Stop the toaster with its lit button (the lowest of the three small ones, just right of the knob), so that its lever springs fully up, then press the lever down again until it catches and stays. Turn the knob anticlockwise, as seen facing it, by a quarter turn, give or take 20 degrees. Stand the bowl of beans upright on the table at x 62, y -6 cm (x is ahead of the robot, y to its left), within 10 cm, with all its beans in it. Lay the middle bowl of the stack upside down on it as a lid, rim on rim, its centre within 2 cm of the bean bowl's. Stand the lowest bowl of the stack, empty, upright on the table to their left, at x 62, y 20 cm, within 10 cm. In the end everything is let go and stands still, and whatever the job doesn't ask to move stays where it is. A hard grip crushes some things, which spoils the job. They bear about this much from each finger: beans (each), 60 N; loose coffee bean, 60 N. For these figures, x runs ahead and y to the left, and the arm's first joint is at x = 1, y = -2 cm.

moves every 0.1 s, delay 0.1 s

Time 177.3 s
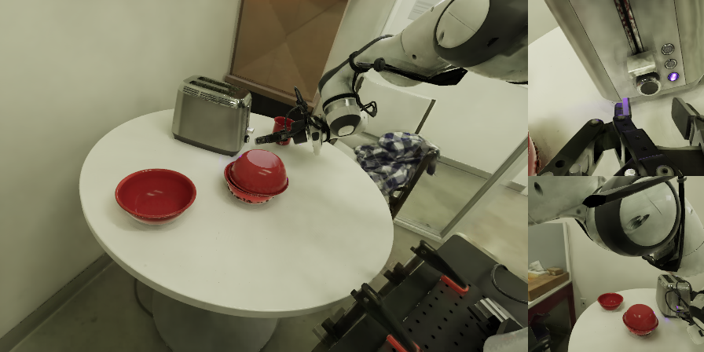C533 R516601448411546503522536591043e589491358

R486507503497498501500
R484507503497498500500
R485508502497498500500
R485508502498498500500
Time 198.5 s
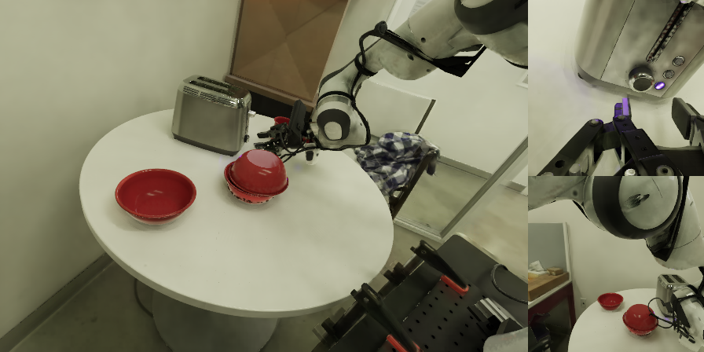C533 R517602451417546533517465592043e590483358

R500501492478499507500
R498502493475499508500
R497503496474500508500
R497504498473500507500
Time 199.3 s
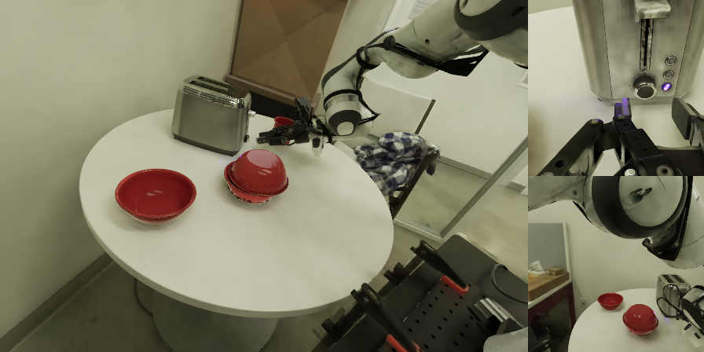C533 R517598449412546514522512597043e592485358

R494516499477499502500
R494516499481498501500
R494515498484498501500
R494515498488498500500
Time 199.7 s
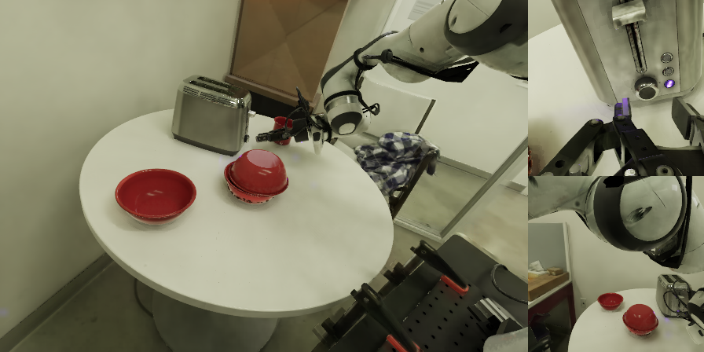C533 R516598450411545507522530593043e591489359

R495515497490498500500
R495514497493497499500
R495514496495497499500
R492514497496497499500
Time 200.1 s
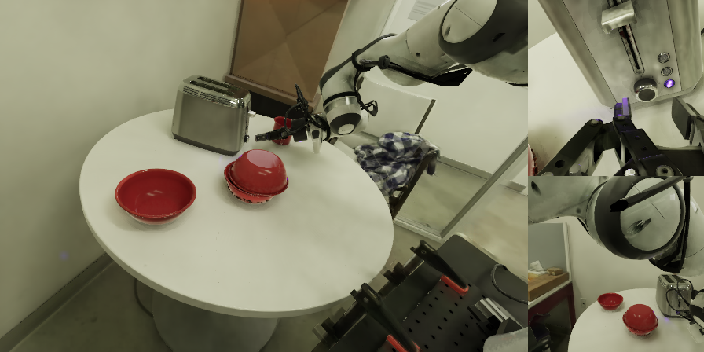C533 R516599450411545505523535591043e591491359

R490514497496497499500
R487514497496497499500
R486514498497497499500
R489515497497497499500
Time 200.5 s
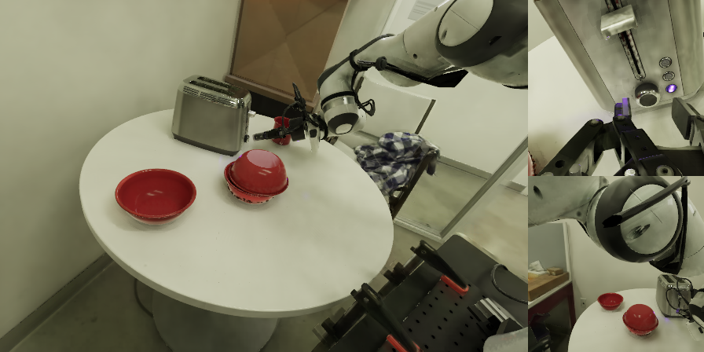C533 R513599450411545505522536591043e590492359

R490515498497497499500
R491515499497497499500
R491515499497497499500
R491515498497497498500
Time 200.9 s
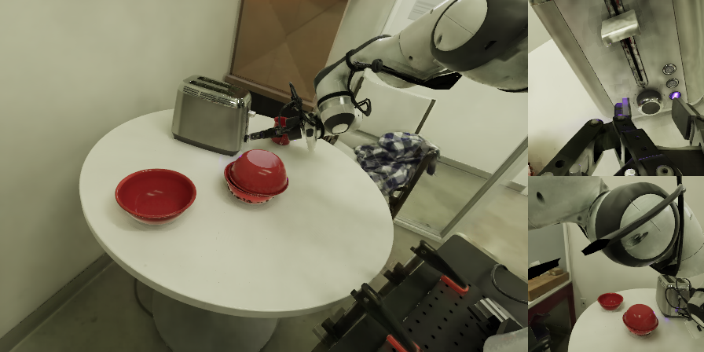C533 R511599451410544504522535591043e589494358

R490515497497498498500
R492515497497498498500
R493515497497498498500
R496515498497498498500
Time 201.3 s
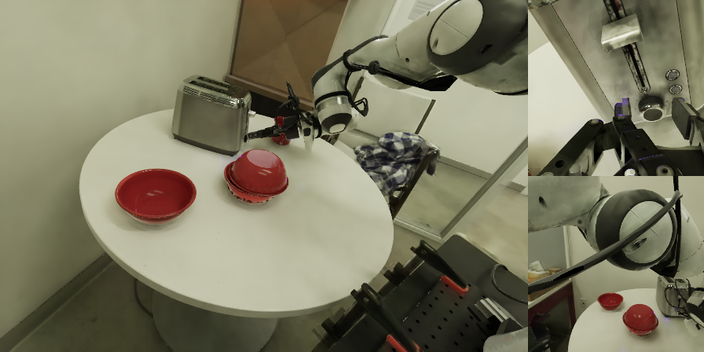C533 R509599451410544504521536591043e588495358

R497515498497498498500
R498515498497498498500
R498515497497498498500
R498512498
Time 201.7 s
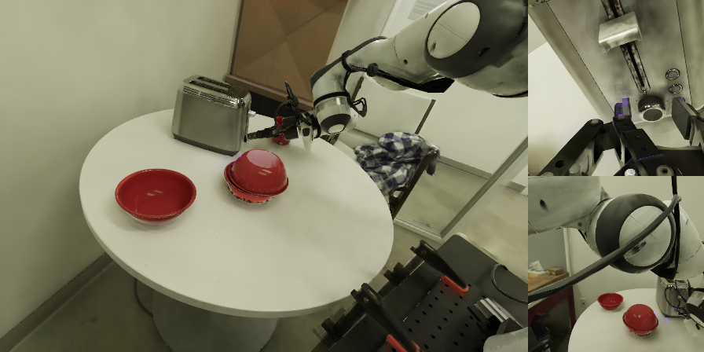C533 R509601450411545502521537590043e588497358

R497506500
R498499502
R499496502
R501495502
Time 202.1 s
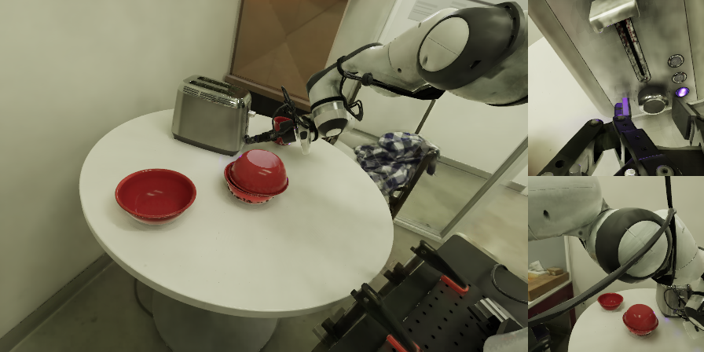C533 R508604450411546501521538590043e587500358

R501496501
R500496500
R500497500
R499497499
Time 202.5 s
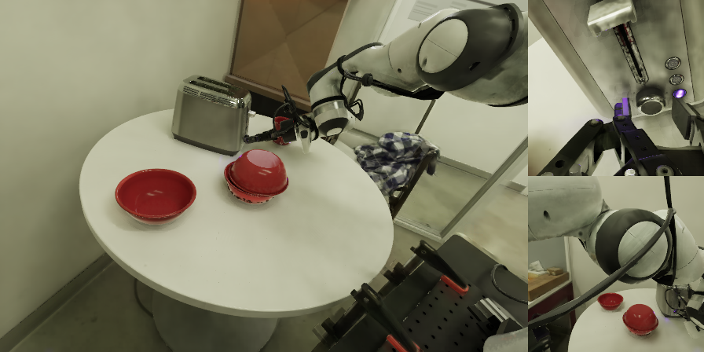C533 R508603450411546501520538590043e587500358

R499497499
R499497499
R499497499
R500497499
R500497499
R500497499
R500497499
R500498499
R500498499
R500498499
R500498499
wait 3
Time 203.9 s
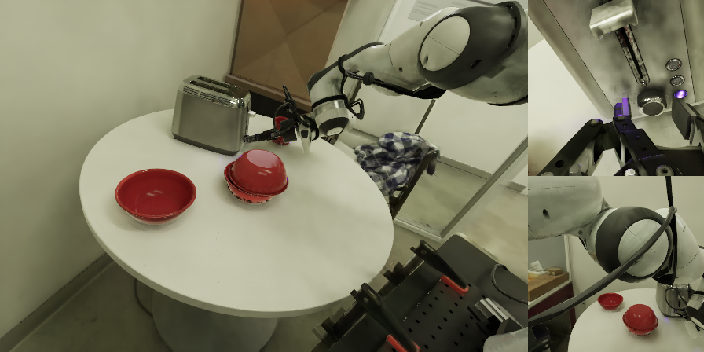C533 R508602450411546501520538590043e587500358

hold
hold
R500502500
R500502500
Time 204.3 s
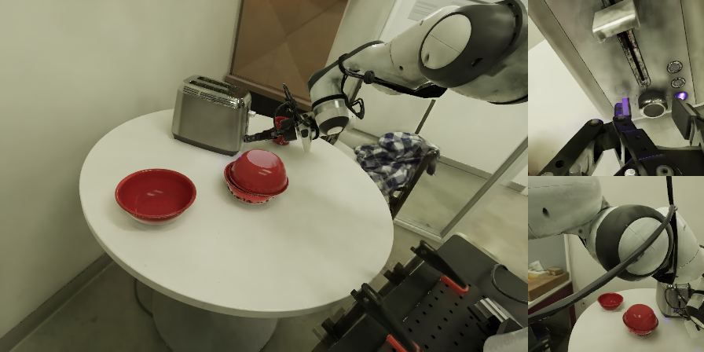C533 R508602450411546501520538590043e587499358

R500502500500500500460
R500502500500500500460
R500502500500500500460
R501503500500500500470
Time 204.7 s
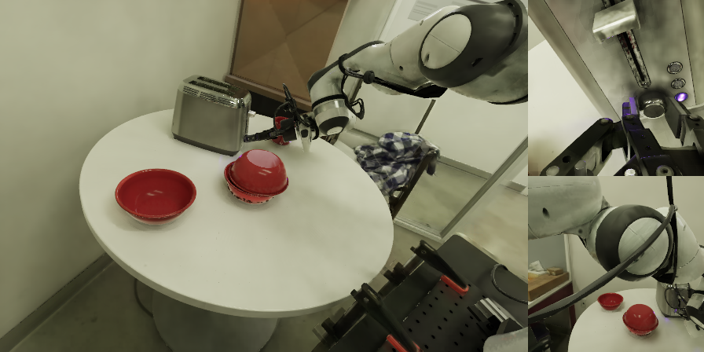C533 R508602450411546501520538590027e587499358

R500502500500500500473
R500502500500500500473
R500502500500500500473
R500502500
R500502500
R500502500
R500502500
R500502500502500499490
R500502500504500499490
R500503500507500498490
R500503500510499497490
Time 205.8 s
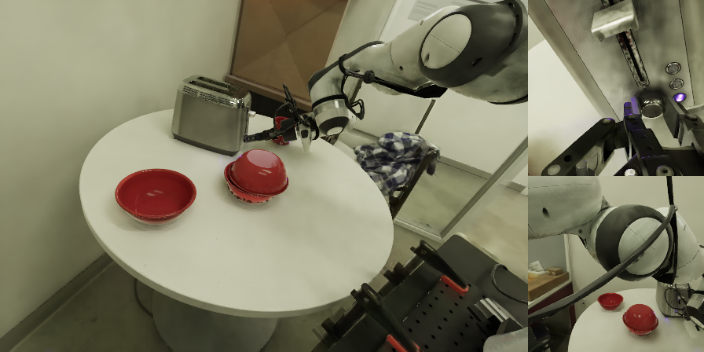C533 R508602450411545501520536591027e587499358

R500503501513499496490
R500503501515499495490
R500503501517500494490
R500503501518500494490
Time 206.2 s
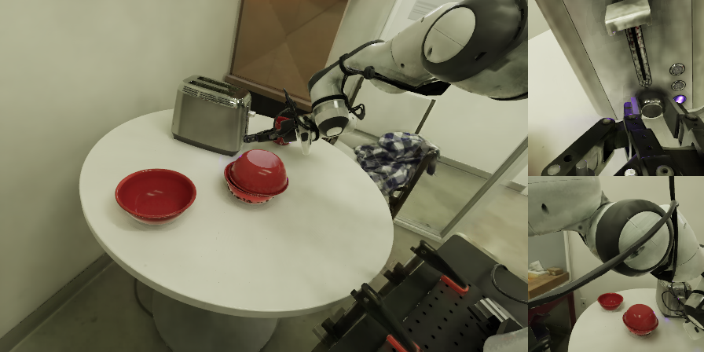C533 R508602450411545505518525595027e587496358

R501503501519501493490
R501503501520501493490
R501503502521501493490
R501503502521501493490
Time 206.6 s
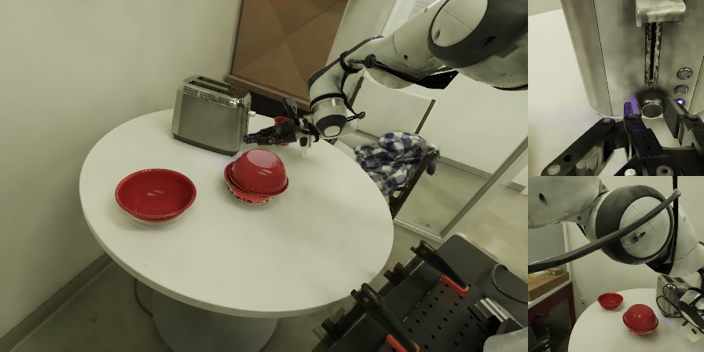C533 R508602451412546513517504599027e587492358

R501503502522502493490
R501503502522502493490
R501502502522502492490
R501502502521502492490
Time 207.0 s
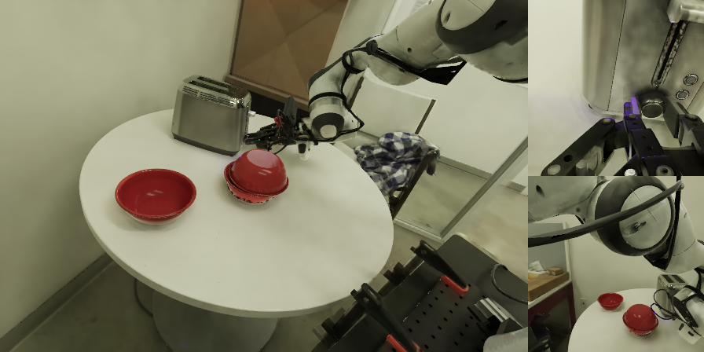C533 R508602451414545523516480597027e587489358

R501502502518502493490
R501502502515502494490
R501502502509502496490
R501502502504502497490
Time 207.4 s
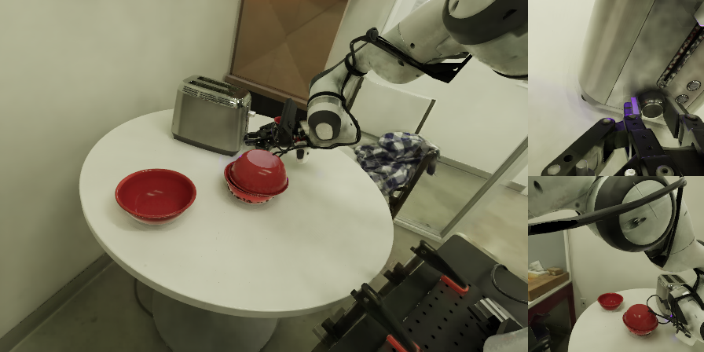C533 R508602451415543531514463592027e587487358

R501502502501502497490
R501502502500502497490
R501502502500502497490
R501502502500502497490
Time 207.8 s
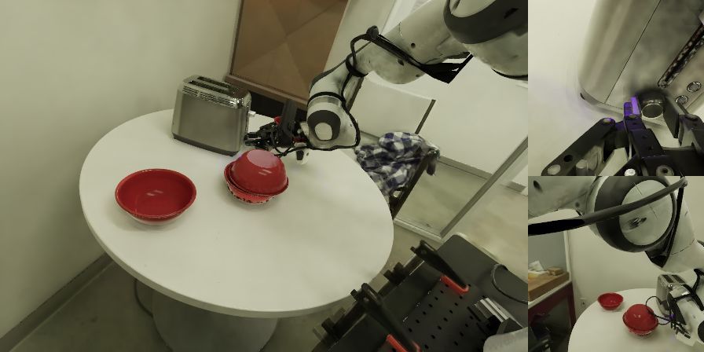C533 R508602451416543532514461591027e588487358

R501502502499502497490
R501502502499502497490
R501502502499502497516
R501502502499502497516
R501502502499502497516
R501502502499502498509
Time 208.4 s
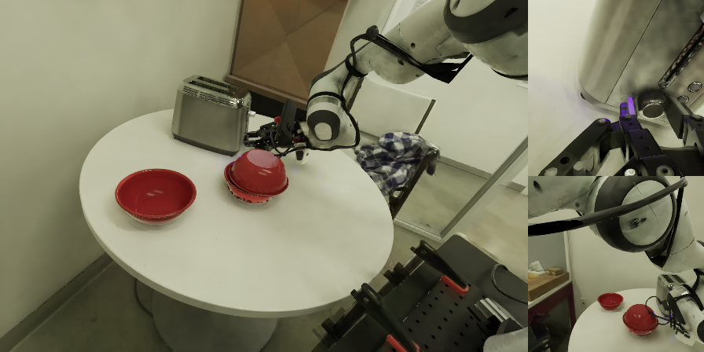C533 R508602451416544532514462591043e588487358

R502501503
R502499503
R502499503
R501498503
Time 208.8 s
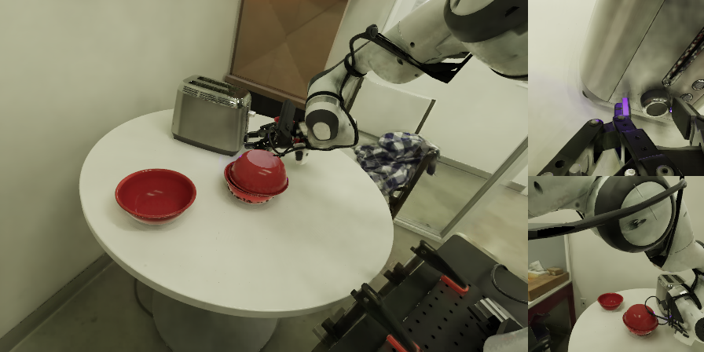C533 R508603451417545532515462591044e587487358

R501498503
R501498503
R501498502
R507498500
R513498498
R522497496
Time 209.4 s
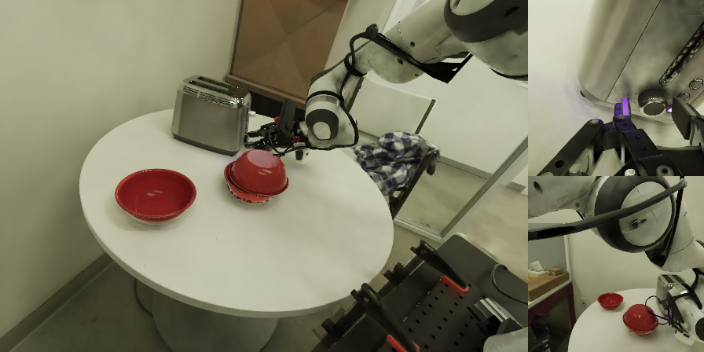C533 R509603451417545533515462591044e588486358

R529496492
R528484489496499501500
R523472487493498503500
R514450486485498505500
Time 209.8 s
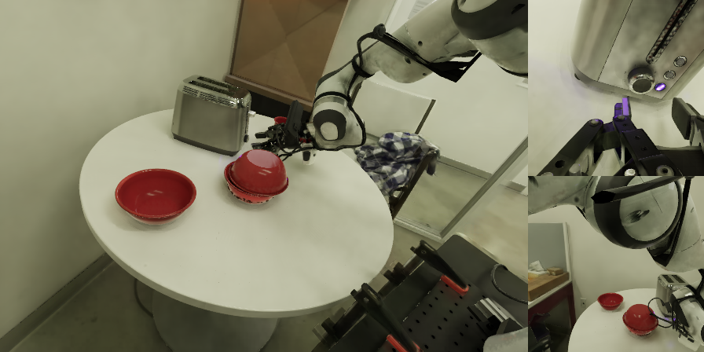C533 R516601453418546535518464591044e591482358

R507434484479497507500
R503426482475497507460
R503426481474498506460
R497441480478498504460
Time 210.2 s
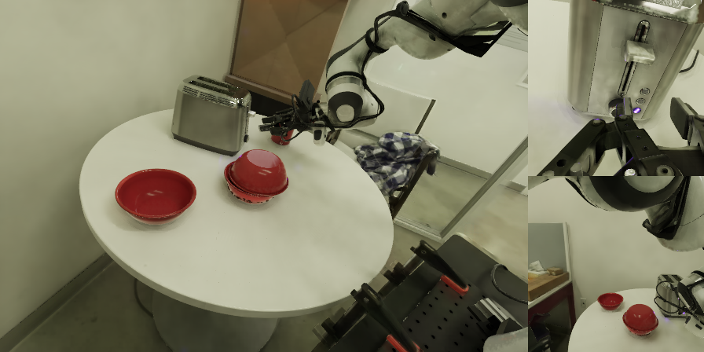C533 R517581454415546526521485597030e593471356

R491457481482497502470
R483478482488497501480
R478494484492496500490
R475504487495496500500
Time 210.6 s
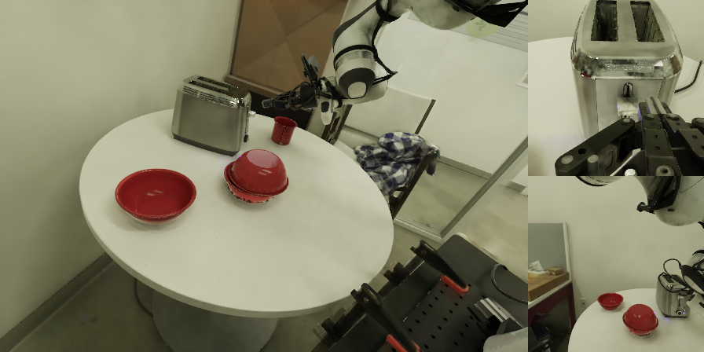C533 R513569453414546521523498597000e593464353

R474508491497496499500
R482516496498497499500
R489524500499497499500
R496532501
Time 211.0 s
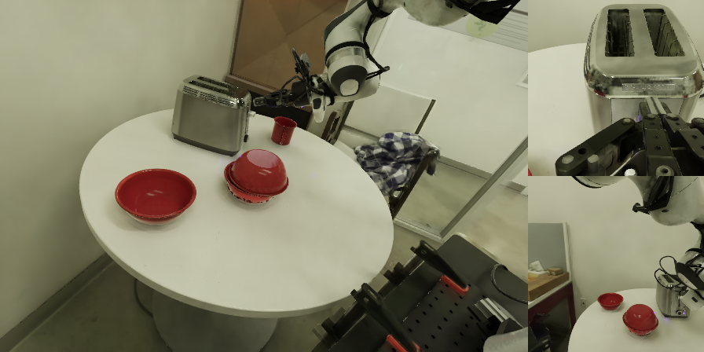C533 R507570450413546518521501598000e590465353

R500537502
R501538502
R500537502501497499500
R500537501502497499500
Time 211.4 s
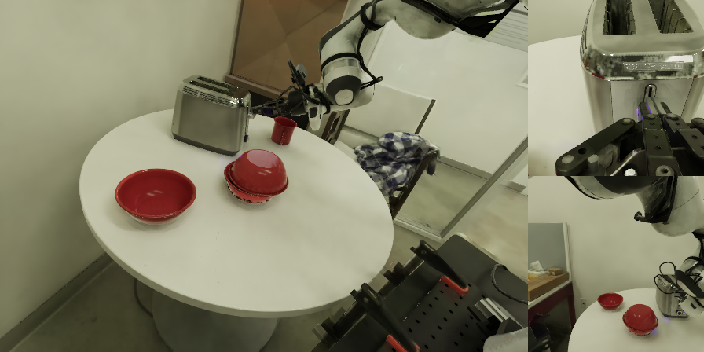C533 R507578451413547518522503598000e589470355

R501537500502497499500
R501532500502497499500
R501530500502497499500
R501528499502497499500
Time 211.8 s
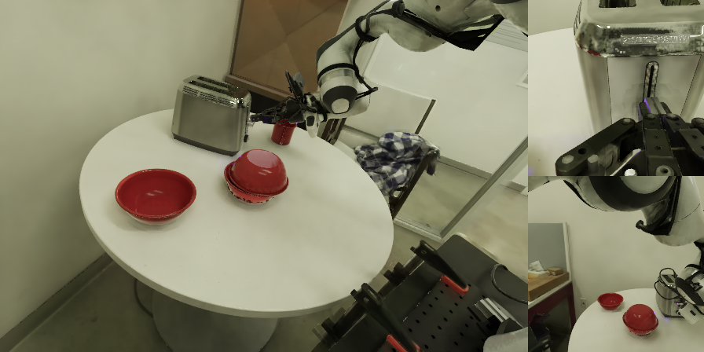C533 R508583451413547518522502598000e589474356

R501530498502497499500
R502532497502497499500
R502531496502497499500
R502531496502497499500
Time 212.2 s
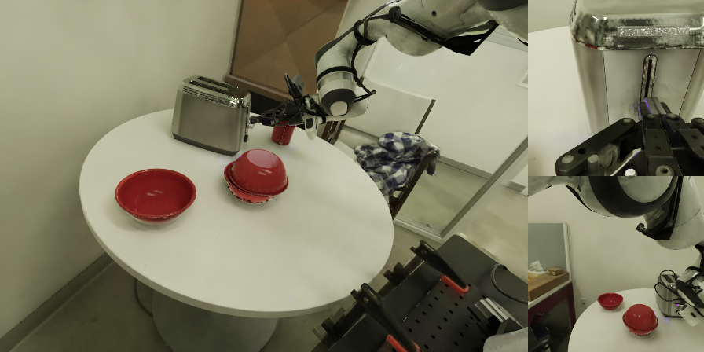C533 R508586451413547518521502598000e589476356

R502531496501497499500
R502531496
R502528496501497499500
R502525496501497499500
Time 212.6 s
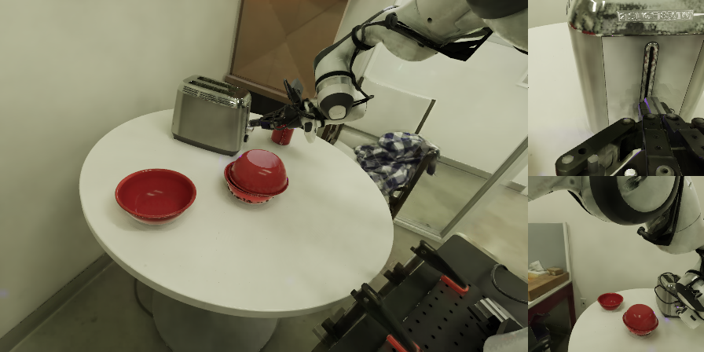C533 R508589451413547518521502598000e589479357

R501522496502497499500
R501520496502497499500
R501520495502497499500
R501520495501497499500
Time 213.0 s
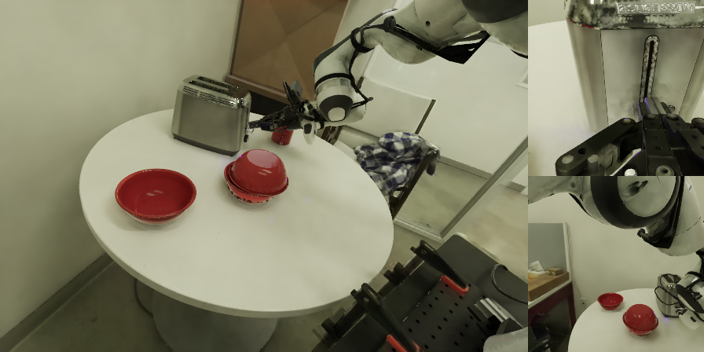C533 R508589452413547518521502598000e589479357

R501520495501497499500
R501520495501497499500
R501520495501497499500
R501513495501497499500
R501506495501497499500
R502491495501497499500
R504477494501497499500
R519468491501497499500
R535464486
R547467480499497499500
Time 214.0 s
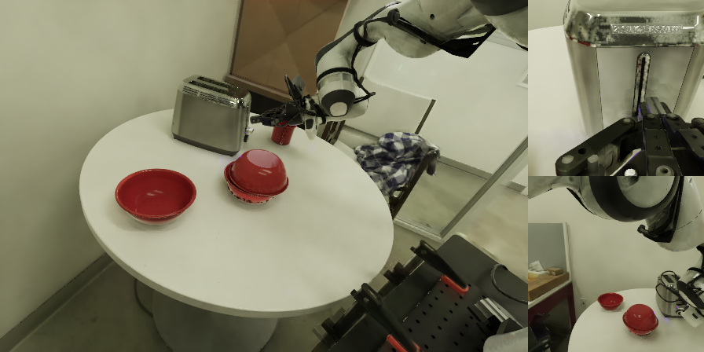C533 R510583454414546520522499598000e591474356

R551472476499497499500
R546477473499496500500
R535482472499495500500
R527486473499494500540
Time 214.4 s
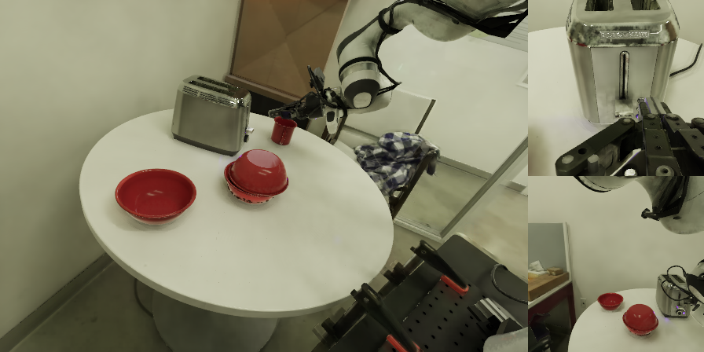C533 R525575453414547521524500597000e596465354

R521488475500494500540
R518489477500494500540
R516491479501495500540
R514492481501495500540
